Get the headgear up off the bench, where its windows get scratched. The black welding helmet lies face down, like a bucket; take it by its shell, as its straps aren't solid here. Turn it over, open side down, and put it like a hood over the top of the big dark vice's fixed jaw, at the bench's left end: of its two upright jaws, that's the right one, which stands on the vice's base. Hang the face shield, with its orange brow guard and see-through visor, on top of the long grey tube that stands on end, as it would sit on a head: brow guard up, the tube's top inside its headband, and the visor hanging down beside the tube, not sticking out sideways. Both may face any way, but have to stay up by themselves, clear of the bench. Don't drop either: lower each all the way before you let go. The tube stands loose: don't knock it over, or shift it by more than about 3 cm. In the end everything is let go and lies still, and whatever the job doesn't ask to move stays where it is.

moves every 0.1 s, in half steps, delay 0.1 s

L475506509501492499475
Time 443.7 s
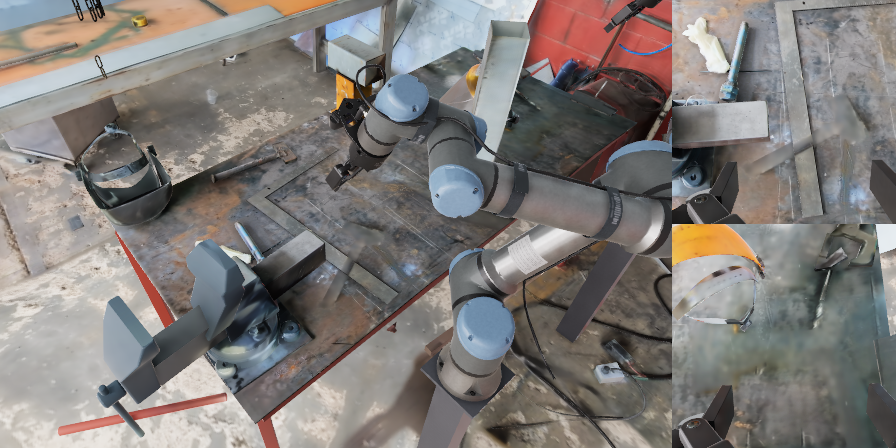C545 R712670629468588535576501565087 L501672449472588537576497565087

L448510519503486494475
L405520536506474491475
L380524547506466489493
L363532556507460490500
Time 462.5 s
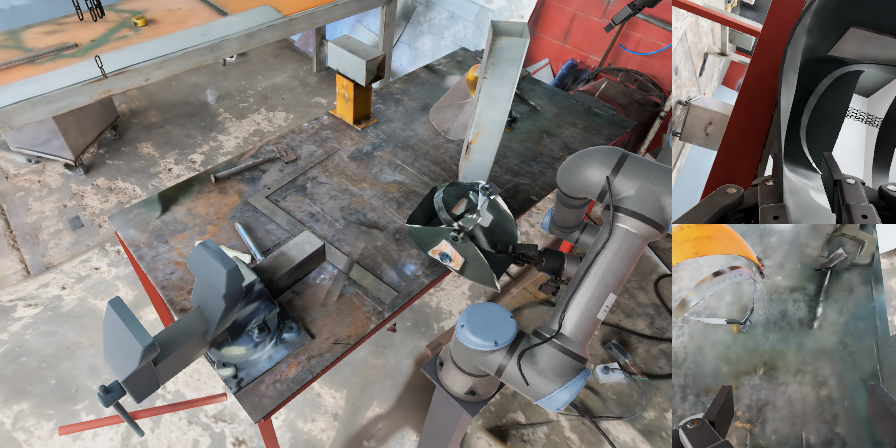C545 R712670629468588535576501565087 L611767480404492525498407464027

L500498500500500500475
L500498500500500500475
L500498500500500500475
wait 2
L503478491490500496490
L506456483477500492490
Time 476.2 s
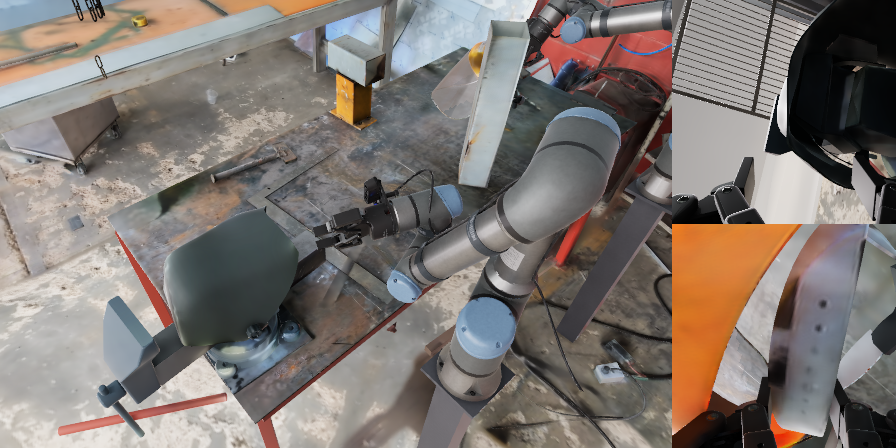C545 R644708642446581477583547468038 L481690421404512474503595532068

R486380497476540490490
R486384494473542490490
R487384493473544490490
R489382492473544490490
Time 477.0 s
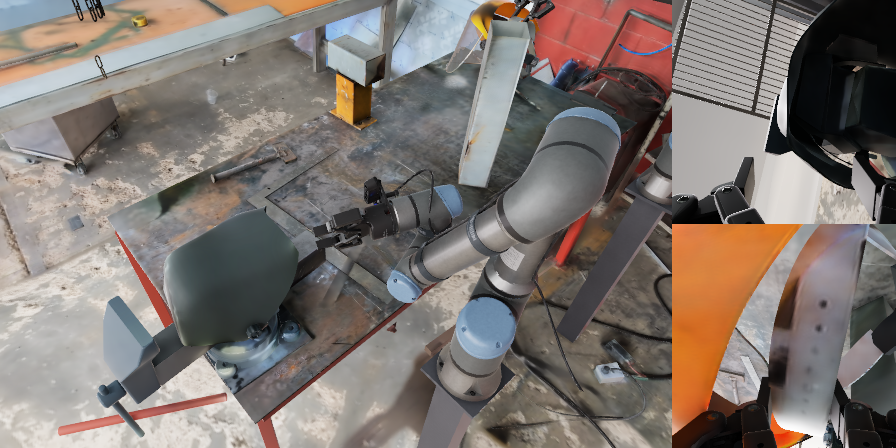C545 R640666640446581479557518419038 L481690421404512474503595532068

R489378489479536493490
R487382487479536493490
R486382483479538493490
R486384480479538493490
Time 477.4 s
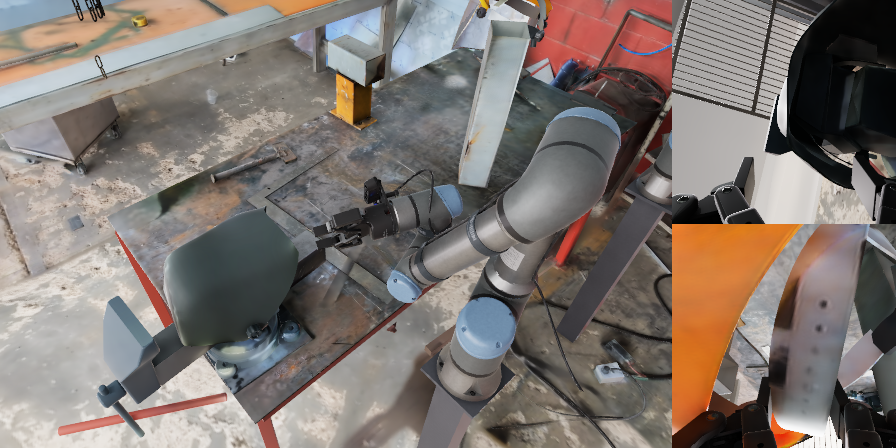C545 R638644638445581481536503407038 L481690421404512474503595532068

R484384479480540494490
R484384479479542496490
R481394468477544494490
R480404458474544492490
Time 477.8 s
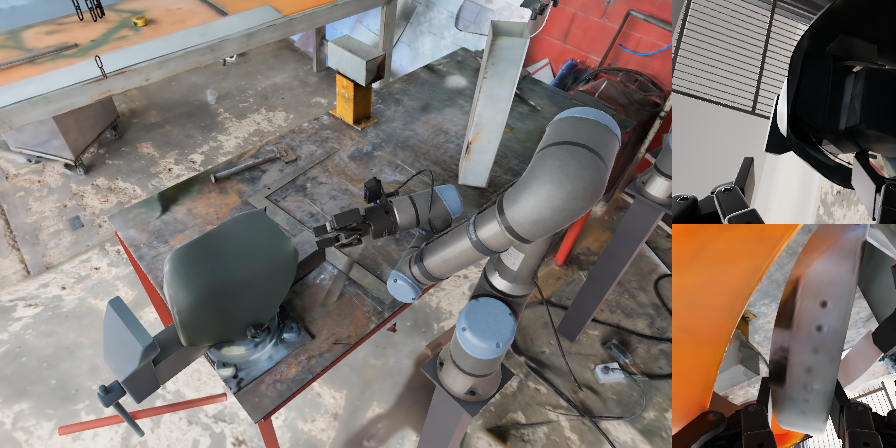C545 R635623634444581485510489401038 L481690421404512474503595532068

R474436441472542489490
R468458429472540486490
R466490421473534485490
R464504420474530483490
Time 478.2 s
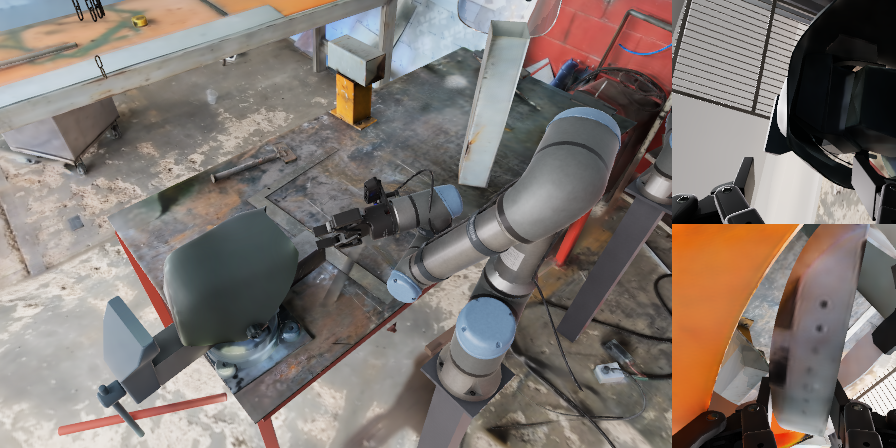C545 R630612623446583485482472406038 L481690421404512474503595532068

R473516434479522487490
R480514446484516490490
R491506475493508496490
R497498489
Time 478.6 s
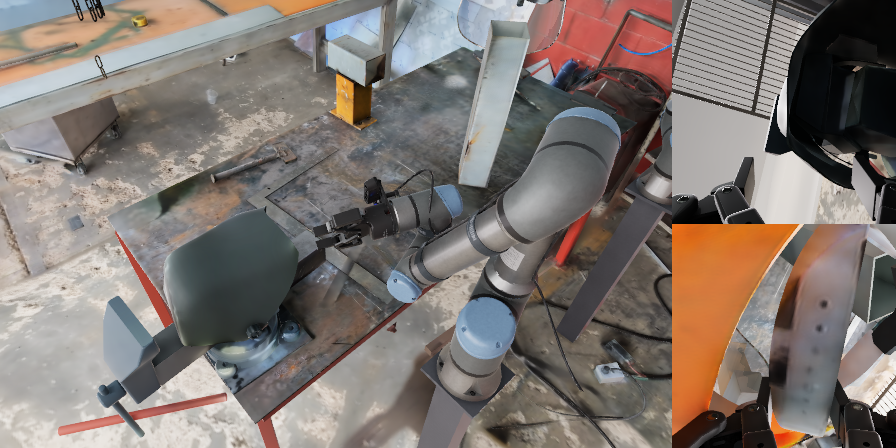C545 R625615612451585482467463413038 L481690421404512474503595532068

R503494500
R501496499
R501494499
R501494499
R500496500
hold
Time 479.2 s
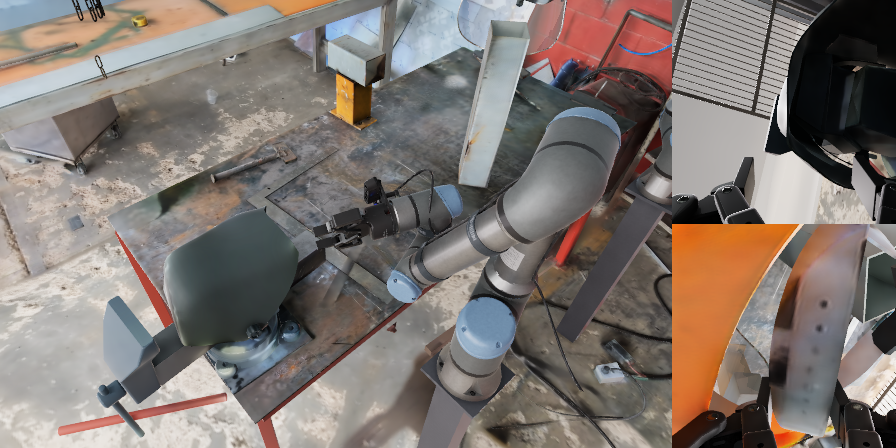C545 R625615611451585482466462414038 L481690421404512474503595532068

hold
R490498468503498500490
R477498435
R467496411504496499490
R467498414
